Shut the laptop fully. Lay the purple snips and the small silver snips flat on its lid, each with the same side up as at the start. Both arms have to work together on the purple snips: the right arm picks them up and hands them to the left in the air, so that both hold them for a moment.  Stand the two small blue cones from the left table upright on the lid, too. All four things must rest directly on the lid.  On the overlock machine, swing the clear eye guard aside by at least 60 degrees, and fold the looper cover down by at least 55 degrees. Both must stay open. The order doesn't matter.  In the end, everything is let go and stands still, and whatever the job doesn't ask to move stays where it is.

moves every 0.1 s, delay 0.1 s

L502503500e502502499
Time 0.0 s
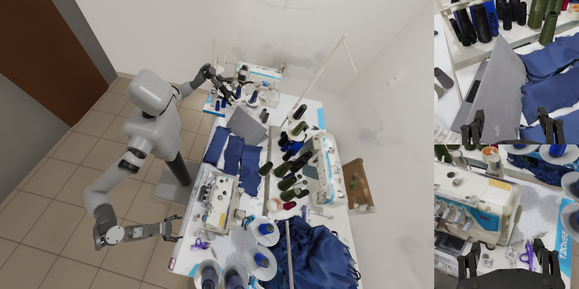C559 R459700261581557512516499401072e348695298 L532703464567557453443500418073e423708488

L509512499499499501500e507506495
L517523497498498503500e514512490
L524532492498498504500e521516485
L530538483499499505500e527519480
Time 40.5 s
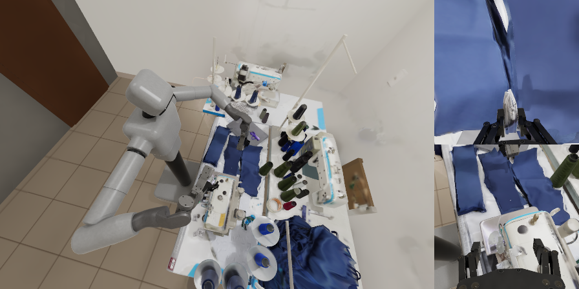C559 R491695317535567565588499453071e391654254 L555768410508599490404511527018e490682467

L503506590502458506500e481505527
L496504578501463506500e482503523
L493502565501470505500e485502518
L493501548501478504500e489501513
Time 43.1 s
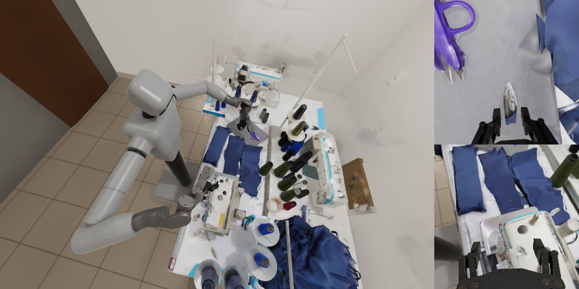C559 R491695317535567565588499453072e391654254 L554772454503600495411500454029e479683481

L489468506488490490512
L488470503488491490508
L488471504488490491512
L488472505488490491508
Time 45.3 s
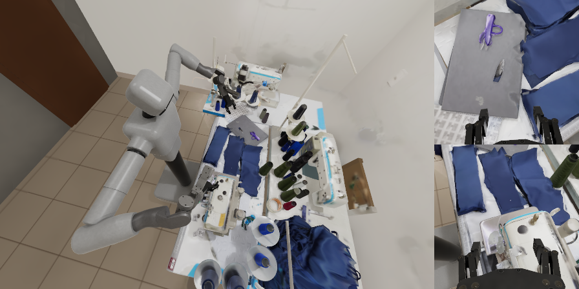C559 R491695317535567565588499453072e391654254 L530729468544581461434500425062e433635503

L485487514e479492496
L496496504e490503501
L500499497
hold
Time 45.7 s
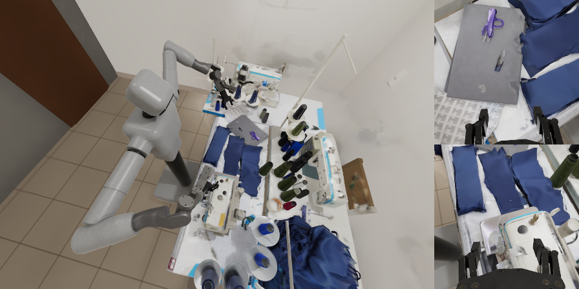C559 R491695317535567565588499453072e391654254 L525724473544581462434500425062e426630501

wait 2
L502501498500501499500e501501500
L507505495501502498500e506503501
L513510491502503496500e513506503
L520515485503504494500e519510504
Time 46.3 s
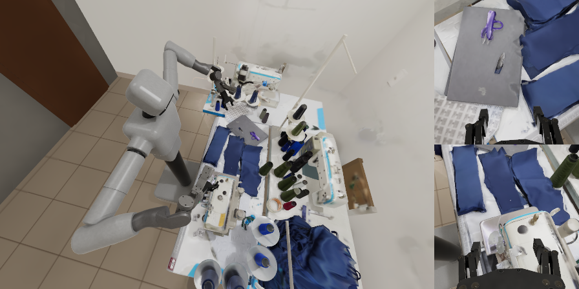C559 R491695317535567565588499453072e391654254 L527726471545581462433502426062e428631501

L524520479503505492500e524514505
L527523471501505490500e527520505
L528525465499505488500e529526505
L527525459497503487500e528532505
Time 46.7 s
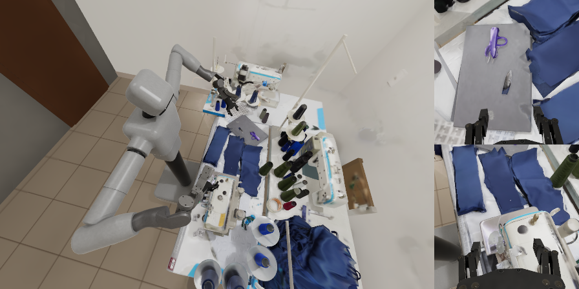C559 R491695317535567565588499453072e391654254 L538733462554575461429515431062e437638503

L525525457495501486500e525538504
L522522457492498485500e520544503
L518519462489493485500e513548502
L513515471487489485500e505551500
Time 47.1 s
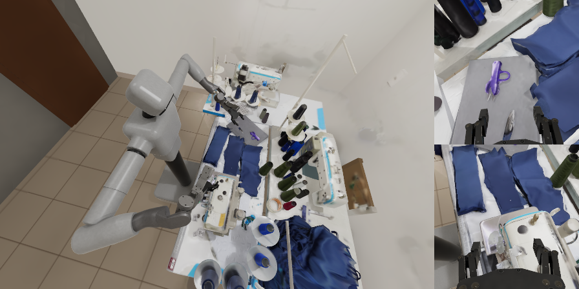C559 R491695317535567565588499453072e391654254 L549741445570557457435525428062e446654505

L508512484485485486500e497551498
L502511502485480487500e485552497
L495513524485472488500e473553496
L483519541485469492500e465547494
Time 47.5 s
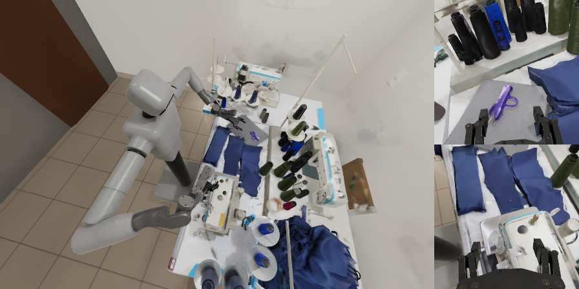C559 R491695317535567565588499453072e391654254 L553744441589531468461521410062e444674504

L475517555487468493500e460538492
L464519568490466494500e455531491
L452521577492465496500e452524490
L442521580494466497500e450516489
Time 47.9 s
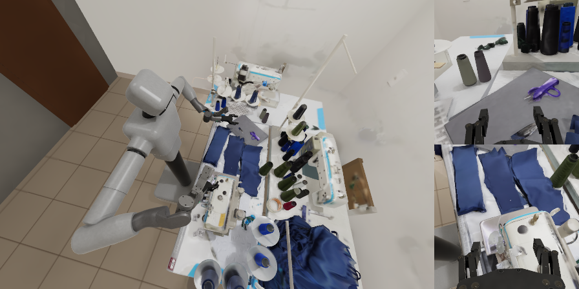C559 R491695317535567565588499453072e391654254 L542750465598517509508506401062e428690500

L434518580496467498500e452509488
L429516575498468499500e455504488
L429511566500472499500e459500488
L435508555500476500500e465497489
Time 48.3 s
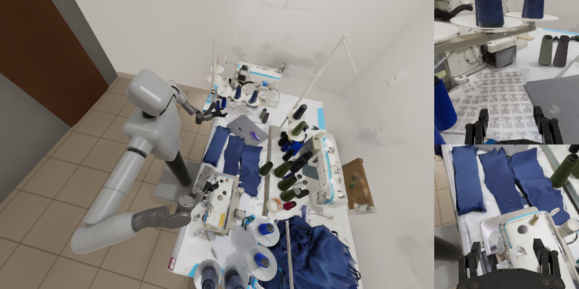C559 R491695317535567565588499453072e391654254 L516755496584515552552499415062e410694496

L444505545501480500500e472495491
L457501532501486500500e480496493
L473501519501492500500e487496496
L489500508501497500500e495498498
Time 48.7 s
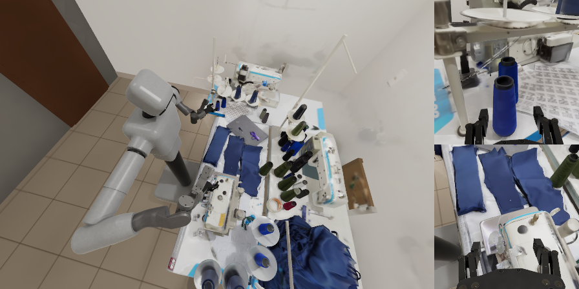C559 R491695317535567565588499453072e391654254 L495757511569514571572500430062e399692492

L498500502
L499500502
L499500502
L499500502
L499500502
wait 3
L502502501
L505503503
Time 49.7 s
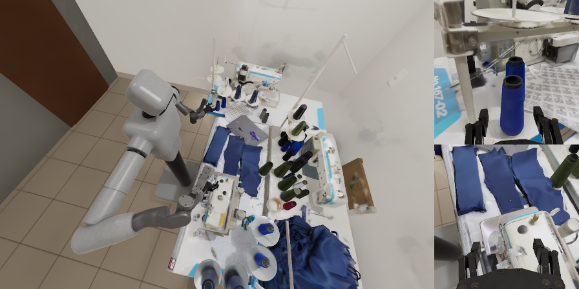C559 R491695317535567565588499453072e391654254 L494757513568514572573500432062e398693491

L509504504e492512488
L512505505e491515485
L510504509
L511502509
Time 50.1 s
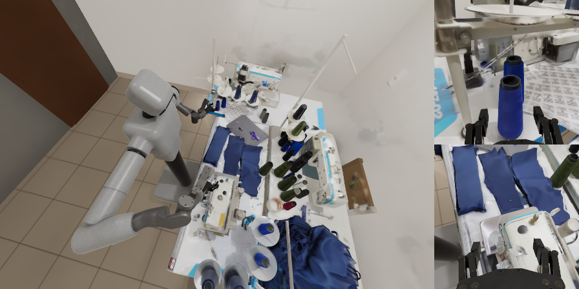C559 R491695317535567565588499453072e391654254 L497759515568514572573501431062e397696488

L508501505
L507500505e497506494
L508501506e497507493
L505501507
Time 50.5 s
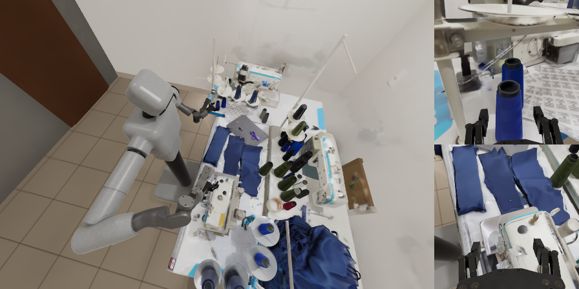C559 R491695317535567565588499453072e391654254 L500760517568514572572501431062e398698488

L506500506
L507500506
L507500506
L506500504
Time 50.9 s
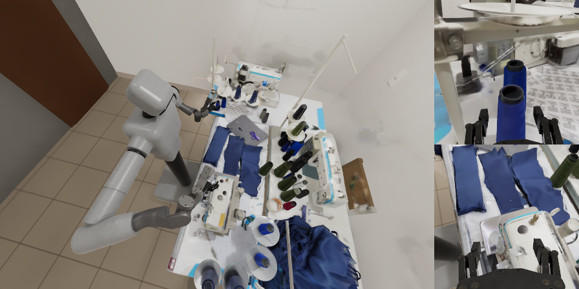C559 R491695317535567565588499453072e391654254 L502760520568514572573500432062e398699487

L504499502500500500460
L502499500500500500460
L501499499500500499460
L501499499500500499467
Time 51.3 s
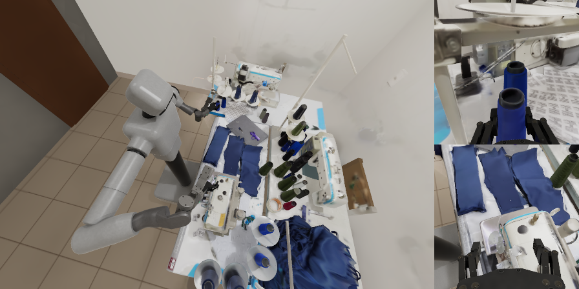C559 R491695317535567565588499453072e391654254 L503760521568514572573501432034e399699487

L501499499500500500467
L501500500500500500467
L501487499
L501474499
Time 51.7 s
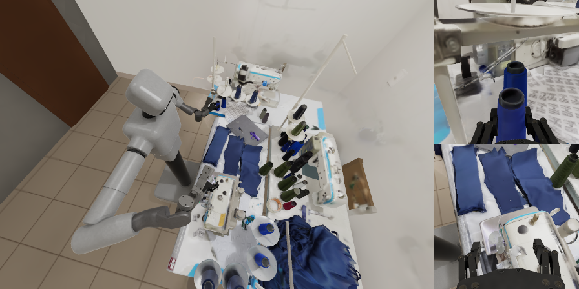C559 R491695317535567565588499453072e391654254 L503760521567514573573501432034e399699488

L501481500
L500494500
hold
hold
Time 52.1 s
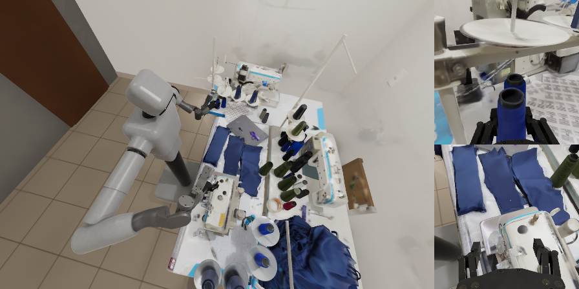C559 R491695317535567565588499453072e391654254 L503754521568514572573500432034e398696489

hold
L506499498500502500490e501502499
L521499491501505499490e504510495
L541498482502510498490e509522489
L559499472503514498490e515532483
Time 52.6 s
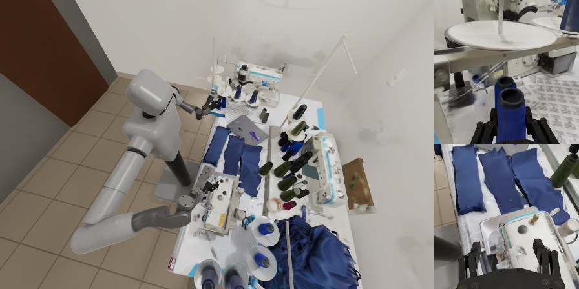C559 R491695317535567565588499453072e391654254 L510754518572513568569501427034e399699488

L570498465503516498490e523538478
L578499455501518498490e530541474
L581499448500519499490e537540470
L581498442499519500490e543537468
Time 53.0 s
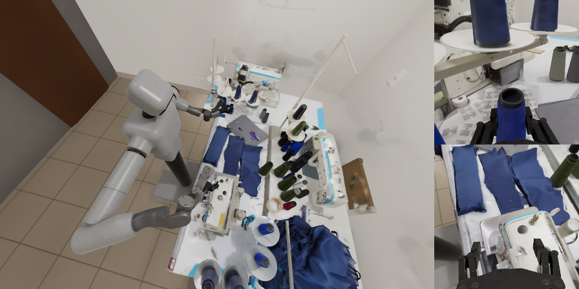C559 R491695317535567565588499453072e391654254 L539754501588510547547503412034e409713479

L577497439498519501490e546531468
L568495439497518501490e545524470
L556493445497515501490e540517473
L542493456497512501490e532510479
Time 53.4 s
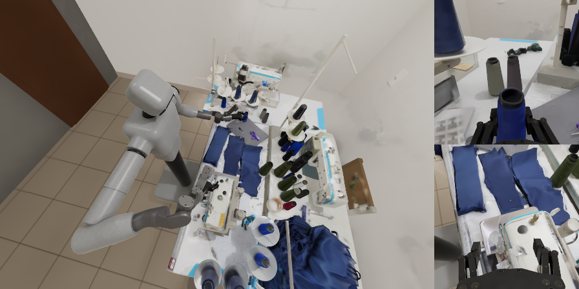C559 R491695317535567565588499453072e391654254 L568754476597513521521502402034e425724467

L525494473498507500490e520505487
L510497490e508502494
L503501497
L501502499
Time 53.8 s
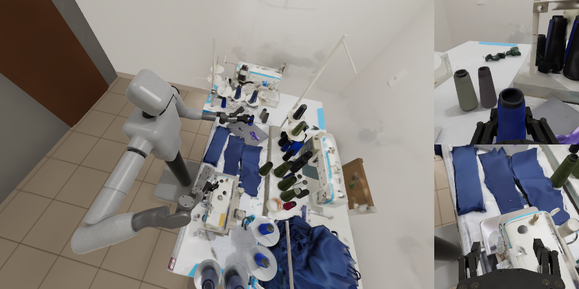C559 R491695317535567565588499453072e391654254 L577751467598513512512500401034e432727462

hold
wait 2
L500502499
L500504499
L500507499
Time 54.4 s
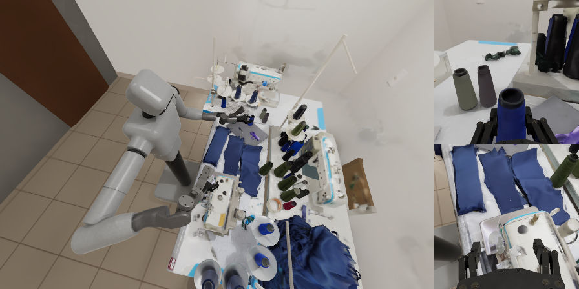C559 R491695317535567565588499453072e391654254 L577752466598514512512501401034e433727462

L500509500
L500510500
L500510500
L500510500
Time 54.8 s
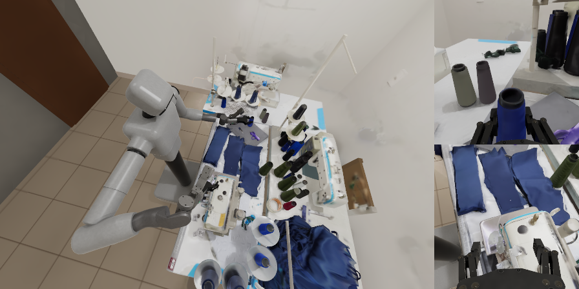C559 R491695317535567565588499453072e391654254 L577756466598514512512500401034e433727461

L500510500
L500506500500500500529
L500502500500500500529
L500501500500500501525
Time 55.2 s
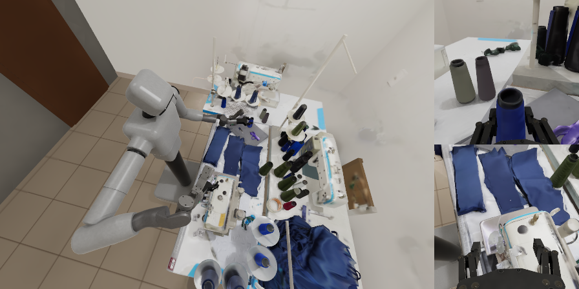C559 R491695317535567565588499453072e391654254 L577759466598514512512500401046e434727461

L500501499500500500507
hold
hold
hold
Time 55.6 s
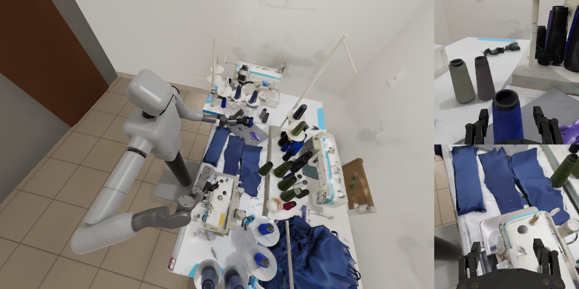C559 R491695317535567565588499453072e391654254 L577759466598513512512500401062e433727461

L488493499
L477485498
L472482498
L472482497
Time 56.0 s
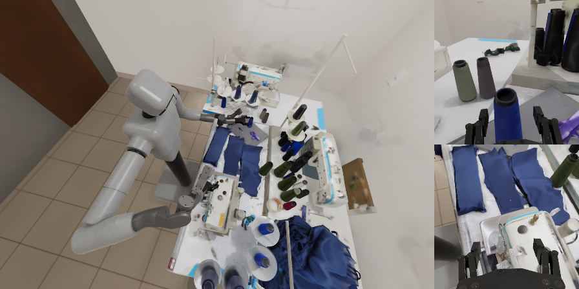C559 R491695317535567565588499453072e391654254 L572755465598514512512501401062e428727462

L471482497
L471482497
L482490499
L494497500
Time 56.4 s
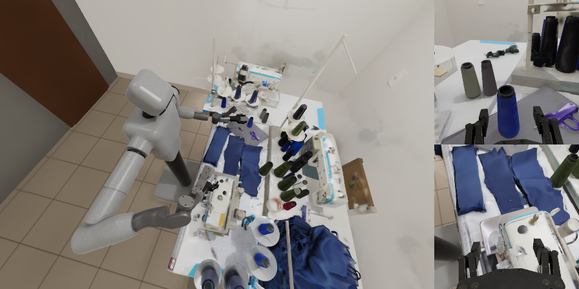C559 R491695317535567565588499453072e391654254 L561748464598513512512501401062e417725464

hold
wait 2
L490504519499494500500e492499500
L463516564497480501500e475495498
L424527613498465501500e456488496
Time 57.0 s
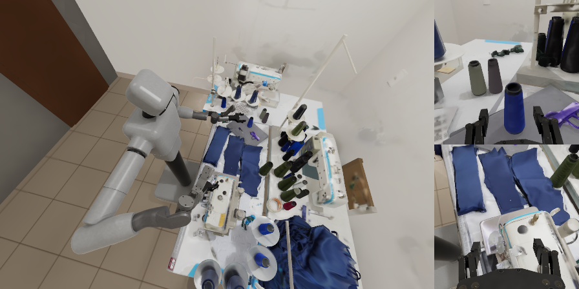C559 R491695317535567565588499453072e391654254 L557749471597514520520499402062e413724464

L390528636500456501500e447482496
L426518581501473502500e467487498
L430511564502478502500e473487497
L435503557502479500500e477488497
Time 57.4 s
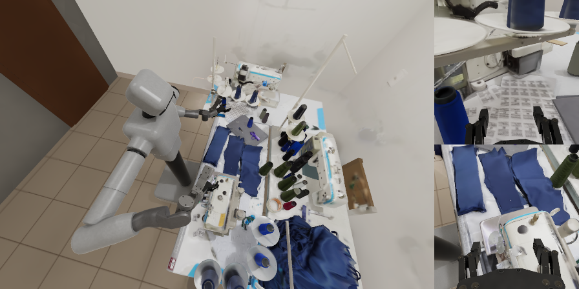C559 R491695317535567565588499453072e391654254 L524757512577514562563499422062e398719463

L458504534501488502500e485492499
L491500506
hold
hold
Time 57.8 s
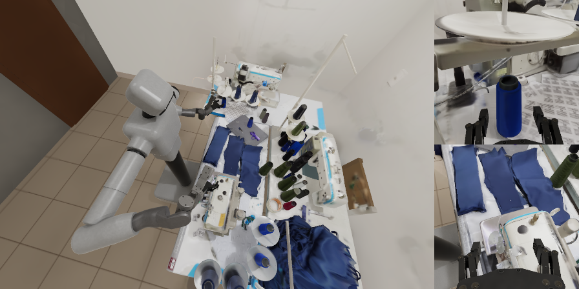C559 R491695317535567565588499453072e391654254 L510758524567514572573500432062e393716462

hold
L502502502
L504503504
L507504508
L509504509
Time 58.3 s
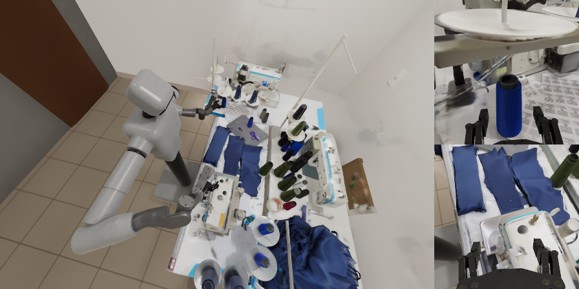C559 R491695317535567565588499453072e391654254 L511759525567515572573500432062e394717463

L509503510
L509502510
L506500507
L506500507
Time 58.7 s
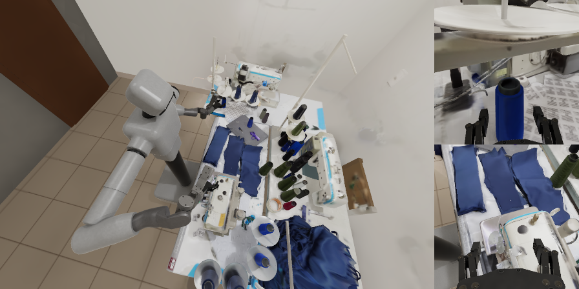C559 R491695317535567565588499453072e391654254 L514760528567515572573500432062e397718464

L507501508
L507500507
L507500506
L506500506
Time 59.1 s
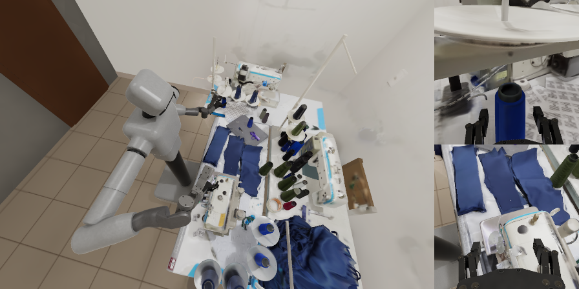C559 R491695317535567565588499453072e391654254 L516761530567515572573500432062e400719465

L506500507
L505500505
L503500503501500500460
L501500501500500500460
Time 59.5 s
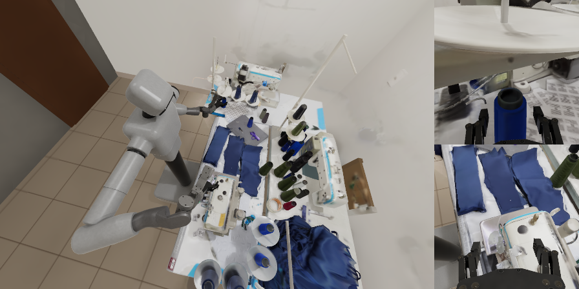C559 R491695317535567565588499453072e391654254 L518761532567514572573500432056e402719466

L501500500500500499460
L501499500500501499461
L501499500500501500461
L500499501500500500461
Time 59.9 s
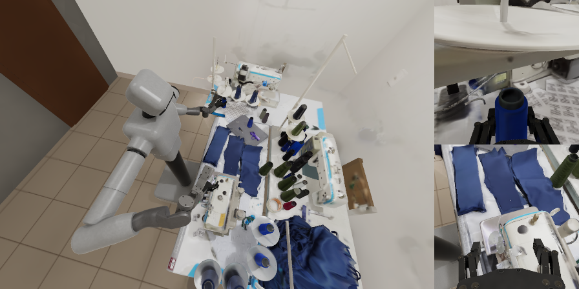C559 R491695317535567565588499453072e391654254 L519761532568514572573500431040e402719466

L500487501
L500474500
L501479500
L501492500
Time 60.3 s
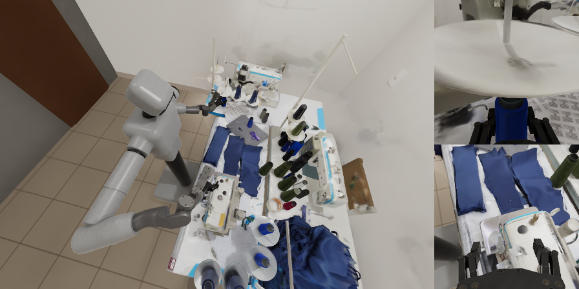C559 R491695317535567565588499453072e391654254 L518756533568514572573500432040e400718467

hold
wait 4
L528502467500509500490e508505498
L582502392499530501490e526515494
L568500408498525500490e522512494
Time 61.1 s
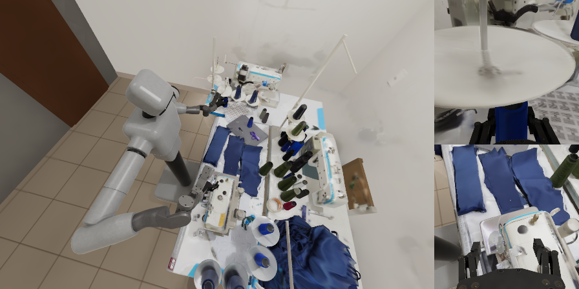C559 R491695317535567565588499453072e391654254 L527756522575515564565501424040e402719467

L569488385499529498490e528513493
L560488384502530499490e527512493
L537487425499518497490e518507495
L508496485499503499490
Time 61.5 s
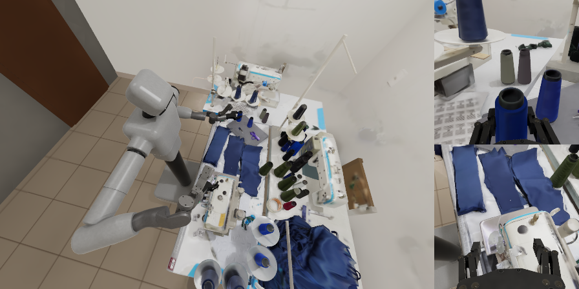C559 R491695317535567565588499453072e391654254 L553752478594514530530500405040e412724464

hold
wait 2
L500502499
L500505499
L500508500
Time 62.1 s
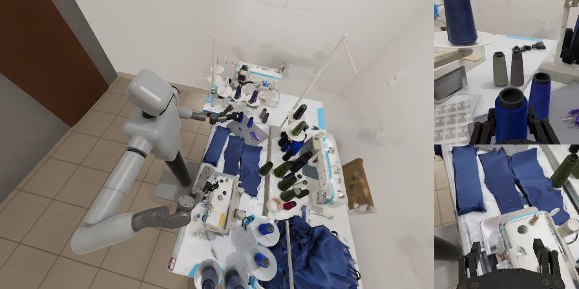C559 R491695317535567565588499453072e391654254 L554752477595514529529500404040e413724464

L500510500
L500510499
L500510499
L500510499
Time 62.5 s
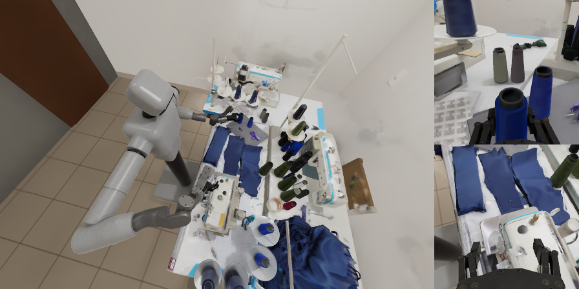C559 R491695317535567565588499453072e391654254 L554756477595514529529500404040e414724464

L500511499
L500507499500500500523
L500503499500500500523
L500501499500500500520
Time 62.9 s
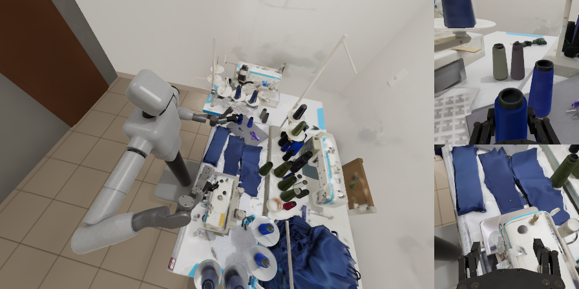C559 R491695317535567565588499453072e391654254 L554758477595514529529500404049e415725463

L500501499500500500505
hold
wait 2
L489493497
L478486494
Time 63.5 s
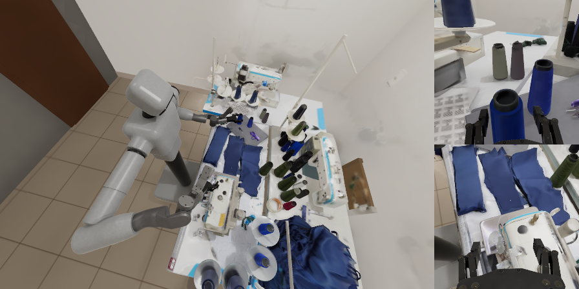C559 R491695317535567565588499453072e391654254 L554758476595514529529500404062e413725463

L472483493
L472482493
L472482493
L472482493
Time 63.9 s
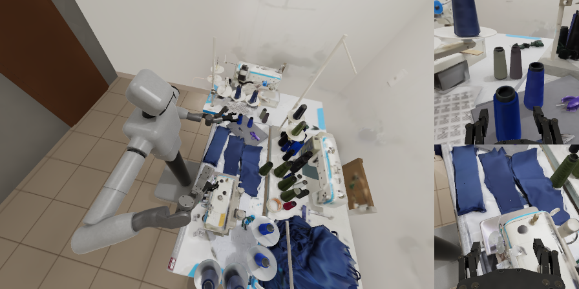C559 R491695317535567565588499453072e391654254 L544751473595514529529500404062e404721463

L483490496
L494497499
hold
hold
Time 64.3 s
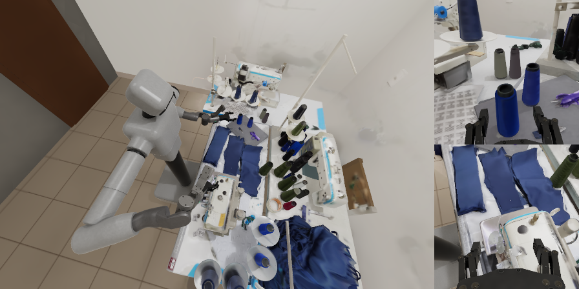C559 R491695317535567565588499453072e390655254 L538748472595514529529500404062e398718464

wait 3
R499505501502500500500e498505500
R498516502507500497500e491519501
R495531503512501495500e481535505
R489542503516504494500e470544511
R483545503517506492500e460544519
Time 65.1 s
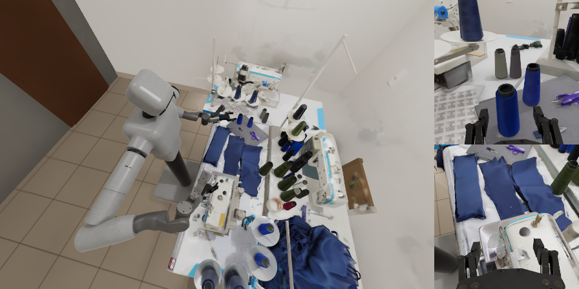C559 R490703318540557572588498452072e385663256 L538748472595514529529500404062e398718464

R475545500516509493500e452536526
R472540497513511495500e452525530
R473531495509510496500e459514528
R481519497505507498500e473506519
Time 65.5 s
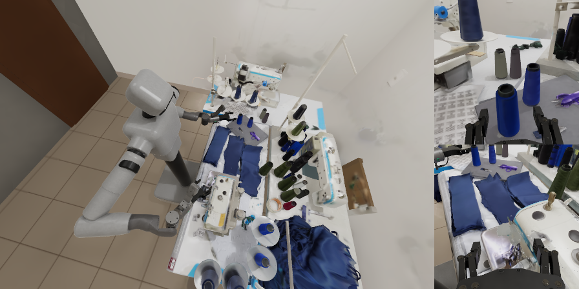C559 R482719317555537575581498442072e369676265 L538748472595514529529500404062e398718464

R491508499502504500500e488502509
R497501500
hold
hold
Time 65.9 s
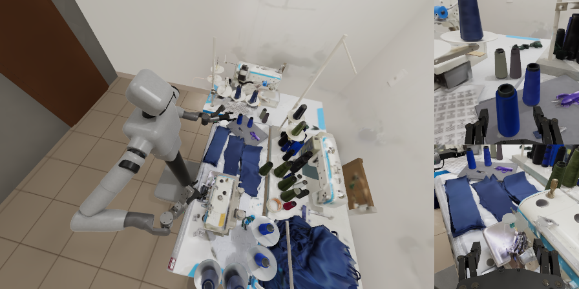C559 R478722316559534573578499438072e363678269 L538748472595514529529500404062e398718464

hold
R502502502
R505502504
R508503506
R511503508
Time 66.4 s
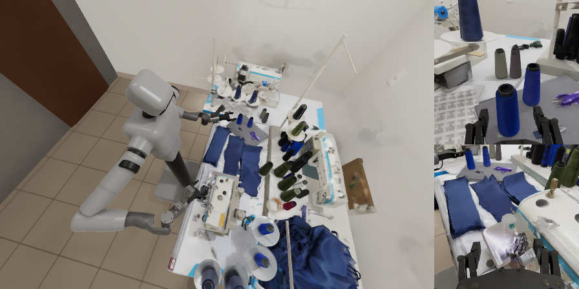C559 R479723317559534573578500437072e364678268 L538748472595514529529500404062e398718464

R511504509
R510504510
R509505510
R508505510
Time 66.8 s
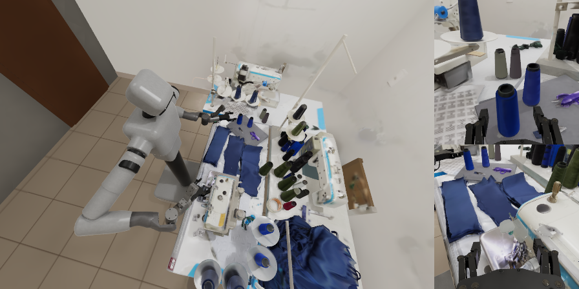C559 R483724321559534573578500437072e368677265 L538748472595514529529500404062e398718464

R502502510
R496500510
R491500511
R490500511
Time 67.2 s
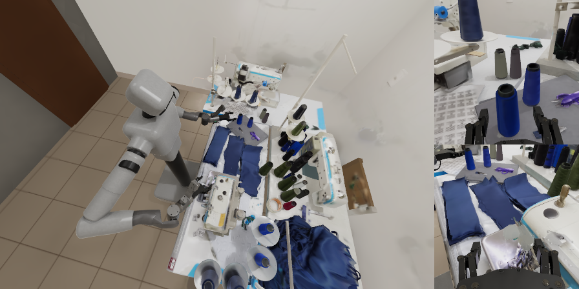C559 R484725325559534573578499438072e370677264 L538748472595514529529500404062e398718464

R491499511
R491499511
R492499512
R493499513
